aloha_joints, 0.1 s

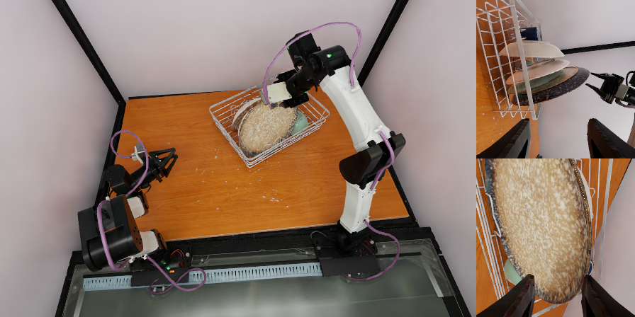R joints 21 112 131 -80 -7 -92, 408 -115 299, 40 31 -86, 79 36 49, 35. L joints 20 76 12 66 71 -83, 286 244 191, 64 -77 0, -12 -10 99, 40. Camera -161 36 883, 52 -1 -86, -6 -100 -3
[0.357, 1.318, 0.207, 1.146, 1.243, -1.450, 0.45, 0.368, 1.949, 2.281, -1.390, -0.122, -1.601, 0.39]

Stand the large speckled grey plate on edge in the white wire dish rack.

[0.357, 1.318, 0.207, 1.146, 1.243, -1.450, 0.45, 0.347, 1.882, 2.296, -1.540, -0.132, -1.634, 0.39]
